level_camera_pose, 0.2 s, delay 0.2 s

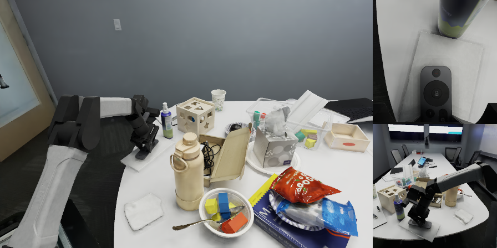R -204 535 673, 14 92 37, 93 1 -38, 44. Camera 569, -2 52 85, 100 4 0
R449634418514592537593501462044

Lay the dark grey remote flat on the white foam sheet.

R449637418514593535593501462066
